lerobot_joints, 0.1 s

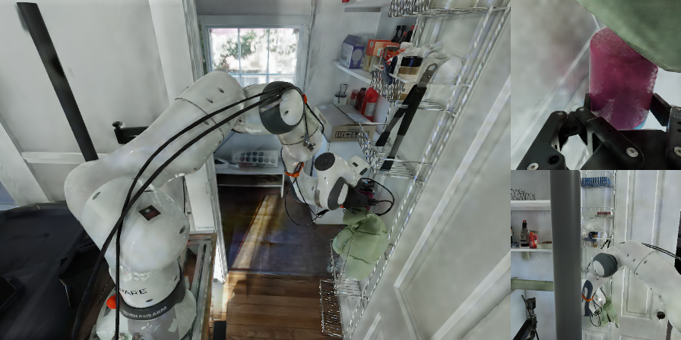R joints 48 60 -19 -98 -1 205 -13, 687 423 20, 70 32 -64, -68 57 -46, 73. Camera 192 -282 592, 6 84 -53, 100 -6 0
{"j1.pos": 48.0, "j2.pos": 59.9, "j3.pos": -19.2, "j4.pos": -97.6, "j5.pos": -1.2, "j6.pos": 204.5, "j7.pos": -13.5, "grip.pos": 83}

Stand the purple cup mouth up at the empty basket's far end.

{"j1.pos": 55.8, "j2.pos": 60.9, "j3.pos": -25.9, "j4.pos": -99.4, "j5.pos": 5.8, "j6.pos": 208.3, "j7.pos": -14.2, "grip.pos": 37}
